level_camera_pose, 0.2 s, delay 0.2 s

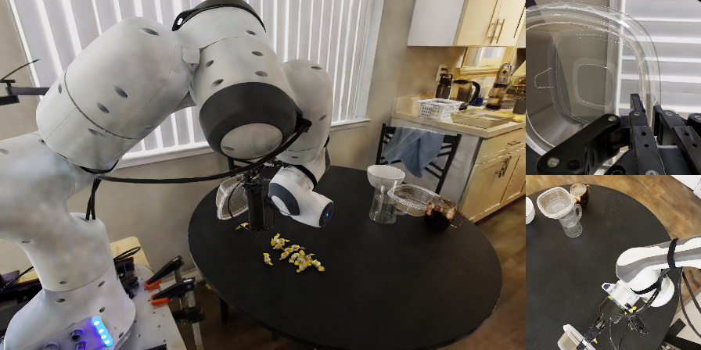R -69 403 847, -68 9 72, -9 -100 4, 9. Camera 583, 0 41 91, 100 -1 0
R483601462432509572491400504009

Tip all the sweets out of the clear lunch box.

R490598467434530568476405519009
